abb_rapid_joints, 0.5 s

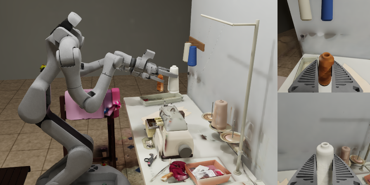R joints -44 4 -31 -144 30 -73 -63, 589 -68 397, 96 -8 -28, -8 -100 1, 52. L joints 70 32 -14 -132 -52 46 30, 588 385 219, 89 15 -44, 17 -99 0, 43. Camera 213 -1733 904, 9 93 -34, 99 -10 0
T_ROB_R: MoveAbsJ [-44.0,3.8,-30.5,-144.2,30.2,-72.5,-63.3], vmax, fine, tool0;
T_ROB_R: g_MoveTo 51.9;
T_ROB_L: MoveAbsJ [69.6,32.0,-14.4,-131.6,-51.6,45.7,29.8], vmax, fine, tool0;
T_ROB_L: g_MoveTo 43.4;

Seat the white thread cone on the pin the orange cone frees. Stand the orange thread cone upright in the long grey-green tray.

T_ROB_R: MoveAbsJ [-36.1,14.3,-30.4,-122.3,15.1,-61.0,-61.8], vmax, fine, tool0;
T_ROB_R: g_MoveTo 47.5;
T_ROB_L: MoveAbsJ [73.0,32.2,-16.5,-129.2,-49.7,41.9,26.9], vmax, fine, tool0;
T_ROB_L: g_MoveTo 38.7;
